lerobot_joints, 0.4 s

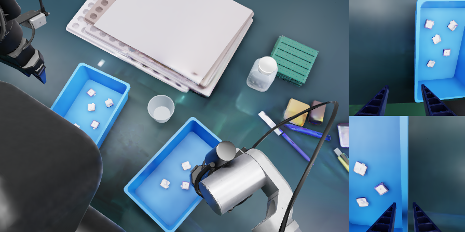R joints -38 -65 51 -127 -64 80 -15, 240 -190 69, 2 11 -99, -17 -98 -11, 25. L joints -6 78 -1 -128 83 91 43, 244 315 166, 1 -11 -99, 11 -99 11, 47. Camera 125 -171 943, 27 17 -95, 54 -84 0
{"right_j1.pos": -38.4, "right_j2.pos": -64.6, "right_j3.pos": 51.1, "right_j4.pos": -126.8, "right_j5.pos": -63.6, "right_j6.pos": 79.9, "right_j7.pos": -15.2, "right_grip.pos": 24, "left_j1.pos": -6.4, "left_j2.pos": 77.7, "left_j3.pos": -1.2, "left_j4.pos": -128.2, "left_j5.pos": 82.7, "left_j6.pos": 91.2, "left_j7.pos": 43.3, "left_grip.pos": 45}

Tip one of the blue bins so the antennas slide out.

{"right_j1.pos": -38.2, "right_j2.pos": -64.2, "right_j3.pos": 51.4, "right_j4.pos": -126.3, "right_j5.pos": -63.3, "right_j6.pos": 79.8, "right_j7.pos": -15.1, "right_grip.pos": 0, "left_j1.pos": -6.4, "left_j2.pos": 77.7, "left_j3.pos": -1.2, "left_j4.pos": -128.2, "left_j5.pos": 82.7, "left_j6.pos": 91.2, "left_j7.pos": 43.3, "left_grip.pos": 45}
